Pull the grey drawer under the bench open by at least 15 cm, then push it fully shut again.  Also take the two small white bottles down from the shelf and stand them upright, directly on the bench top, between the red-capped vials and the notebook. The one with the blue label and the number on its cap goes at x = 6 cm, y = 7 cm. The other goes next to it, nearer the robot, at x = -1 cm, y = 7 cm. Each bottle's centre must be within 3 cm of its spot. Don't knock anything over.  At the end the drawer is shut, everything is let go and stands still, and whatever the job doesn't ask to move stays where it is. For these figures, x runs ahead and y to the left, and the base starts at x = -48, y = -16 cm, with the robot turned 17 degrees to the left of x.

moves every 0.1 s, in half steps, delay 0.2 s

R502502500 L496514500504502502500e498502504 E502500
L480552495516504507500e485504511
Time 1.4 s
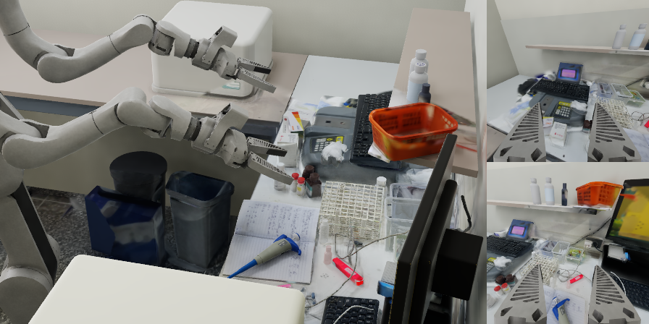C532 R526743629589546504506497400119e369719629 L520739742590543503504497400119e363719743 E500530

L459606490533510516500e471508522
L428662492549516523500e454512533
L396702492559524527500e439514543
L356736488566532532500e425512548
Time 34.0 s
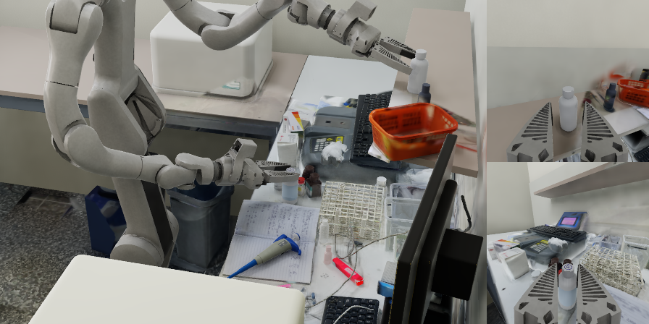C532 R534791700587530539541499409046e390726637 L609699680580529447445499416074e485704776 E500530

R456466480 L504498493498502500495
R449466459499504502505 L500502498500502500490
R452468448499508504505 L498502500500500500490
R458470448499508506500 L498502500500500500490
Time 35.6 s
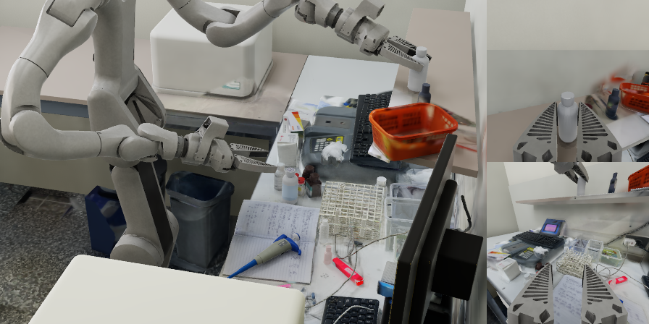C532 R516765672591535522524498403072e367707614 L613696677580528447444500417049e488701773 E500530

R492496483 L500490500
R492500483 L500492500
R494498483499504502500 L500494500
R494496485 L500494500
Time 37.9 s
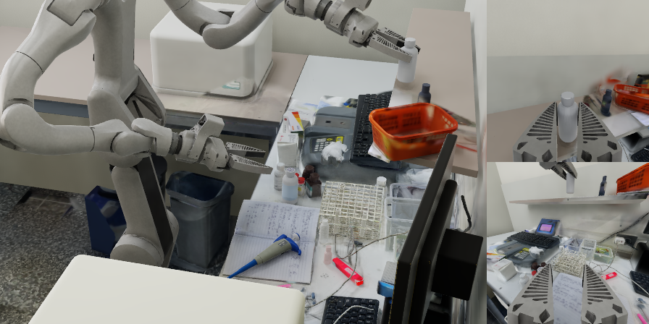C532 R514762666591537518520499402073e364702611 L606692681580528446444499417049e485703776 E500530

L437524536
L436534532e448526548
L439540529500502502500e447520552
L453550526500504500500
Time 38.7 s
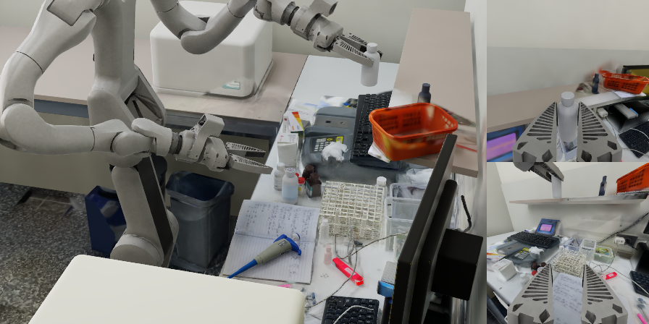C532 R514762666591537518520499402073e364702611 L584702693579527445443499418049e465713791 E500530

L460572504500506502500
L459572508500504500500
L454570507500504500500
L451572504500506502500
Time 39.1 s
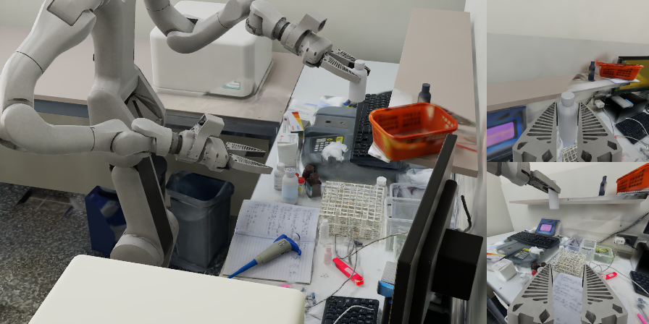C532 R514762666591537518520499402073e364702611 L577715695577528443440499420049e454715798 E500530

L449568502
L448566505502504501500
L445566503
L441560502500504500500
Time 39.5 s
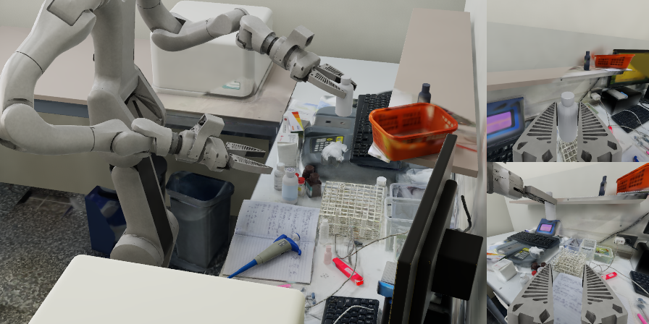C532 R514762666591537518520499402073e364702611 L568727697576528441439499421049e444715804 E500530

L438558501500506500500
L437560503
L435558504
L433554502500504502500
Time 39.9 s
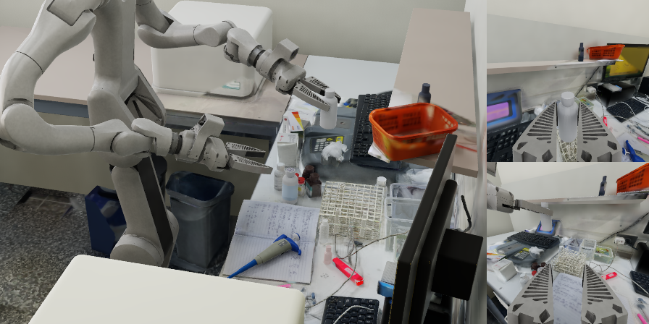C532 R514762666591537518520499402073e364702611 L558737698575527439437499422049e433714808 E500530

L433552502
L431550503500504502500
L427548504
L426544502
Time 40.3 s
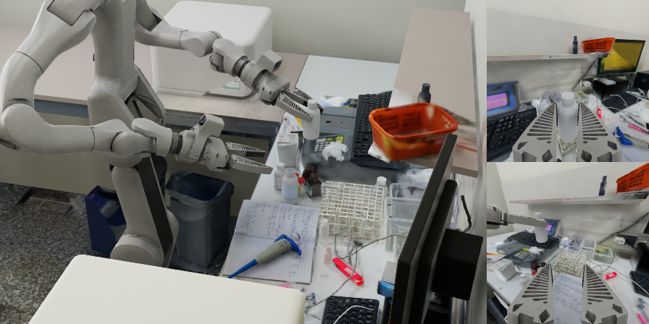C532 R514762666591537518520499402073e364702611 L547746698574527438436499423049e424712812 E500530

L426544502500504502500
L427544504
L427544504
L435552504
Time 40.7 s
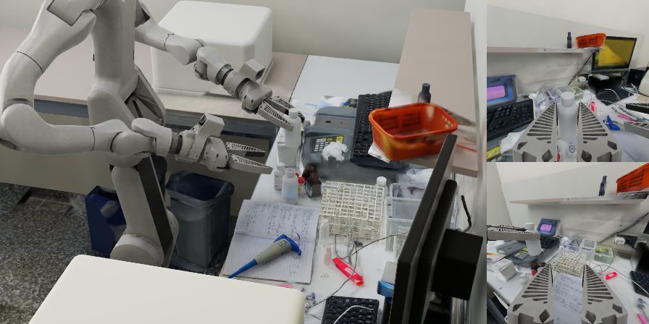C532 R514762666591537518520499402073e364702611 L534753699573528437435499424049e415709814 E500530

L443562504500504500500
L449562502
L463566499
L477572497
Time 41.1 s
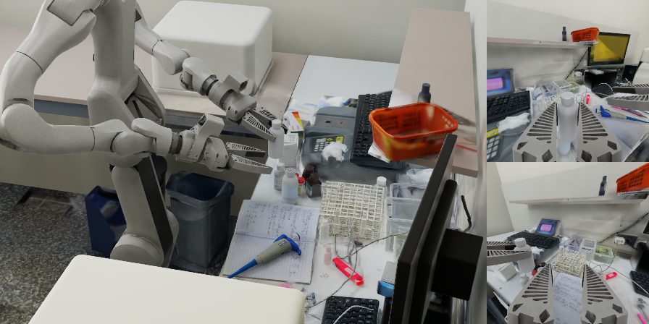C532 R514762666591537518520499402073e364702611 L523763700572528436434499425049e410708815 E500530

L487572497
L495568497
L497570497
L499564494
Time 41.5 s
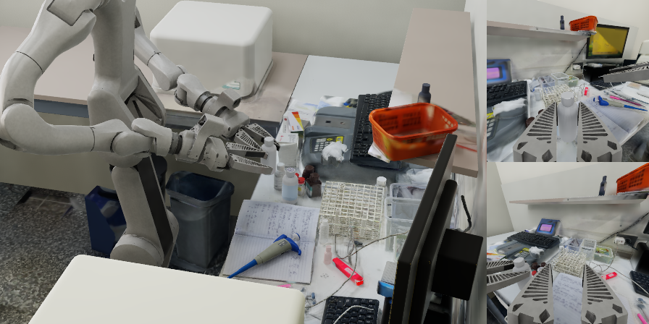C532 R514762666591537518520499402073e364702611 L518778701572528436434499425049e410710811 E500530

L499538494
L499530494
L496532491
L494532491
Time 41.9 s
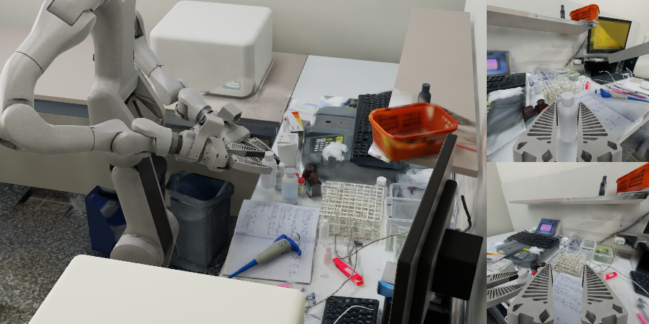C532 R514762666591537518520499402073e364702611 L519788701572528436434499425049e412714807 E500530

L496524493
L494518493
L494514493
L494512491
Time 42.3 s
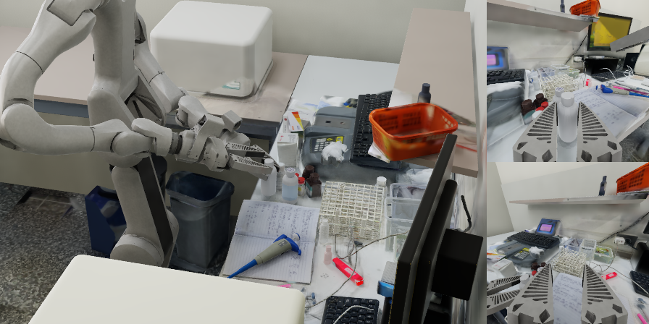C532 R514762666591537518520499402073e364702611 L519795701572528436434499425049e415717804 E500530

L494512491
L494512491
L492512492
L492508492
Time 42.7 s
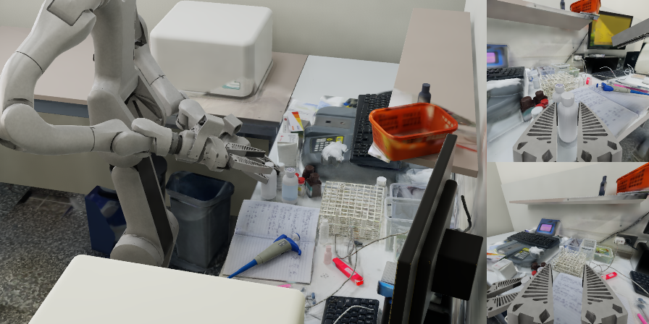C532 R514762666591537518520499402073e364702611 L519798701572528437434499425049e416718802 E500530

L492502492
L492500494
L492500494
L492500492
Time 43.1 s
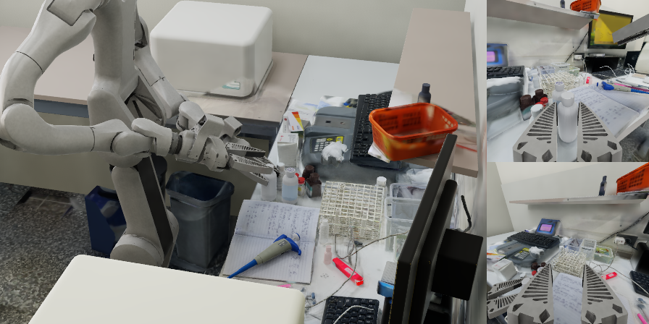C532 R514762666591537518520499402073e364702611 L519799701572528437434499425049e416719801 E500530

L492500494
L495500495
L497500497
hold
hold
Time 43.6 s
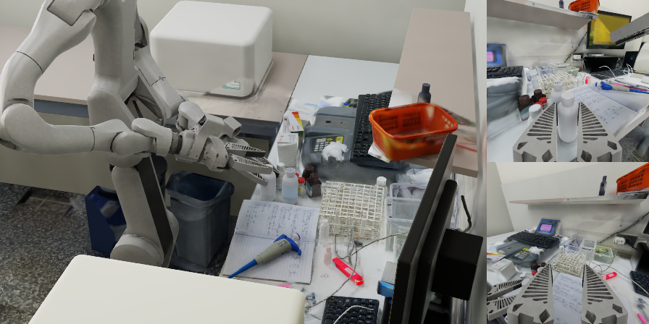C532 R514762666591537518520499402073e364702611 L518799700571528436433499425049e416719801 E500530

hold
L500502500
L500506500
L500506500500500502514
L498504500500500502514
L499504502500500502510
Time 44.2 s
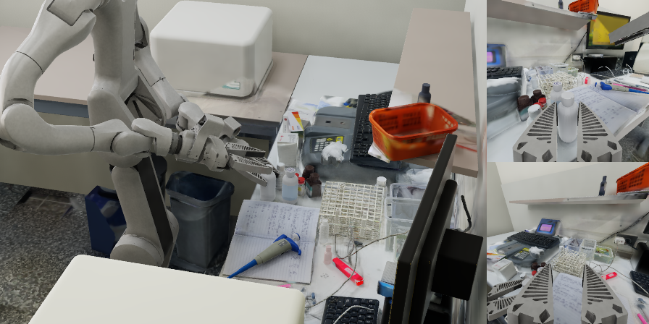C532 R514762666591537518520499402073e364702611 L518799700571527435433499426051e417719801 E500530

L499504502
L499504502
L500504502
L501502504
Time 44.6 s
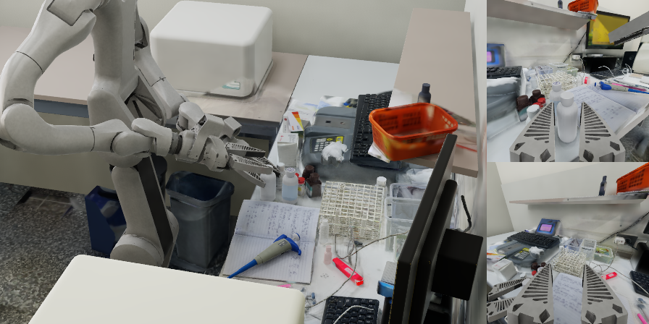C532 R514762666591537518520499402073e364702611 L518799700571528435433499426062e417719801 E500530

L500502502
hold
L483486514
L466470529
L451452543500498500505
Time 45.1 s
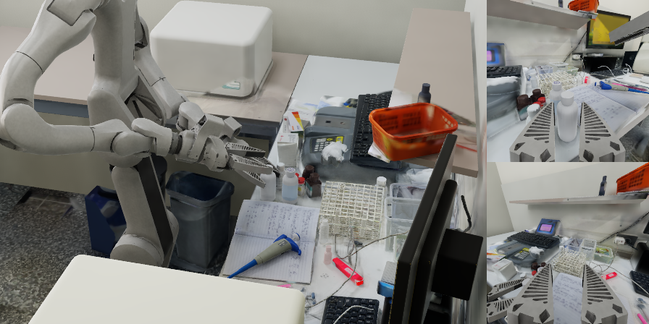C532 R514762666591537518520499402073e364702611 L518799700571528435433499426062e417719801 E500530

L442440549502498500505
L441430545502500501511
L445426542500502502509
L465458523500502502505
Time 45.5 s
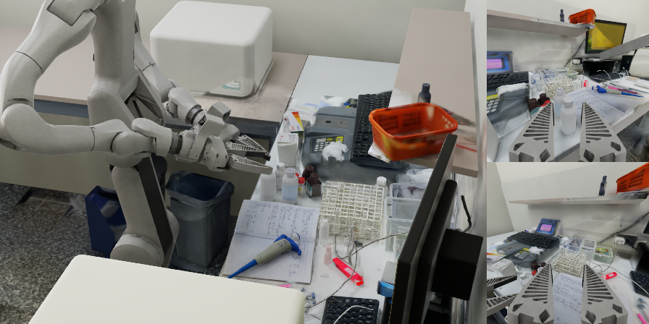C532 R514762666591537518520499402073e364702611 L510788708572527436433499425068e408710811 E500530

L481492507
L499502504
L503500503
L503500503
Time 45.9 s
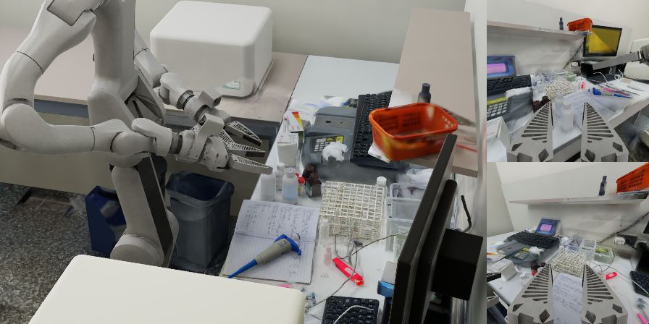C532 R514762666591537518520499402073e364702611 L503780712571528435432499426074e403702818 E500530

L503500503
hold
hold
hold
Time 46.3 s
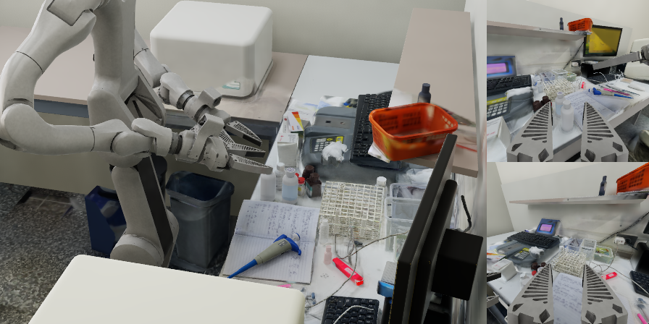C532 R514762666591537518520499402073e364702611 L504780712571528435433499426074e403702818 E500530

hold
hold
hold
hold
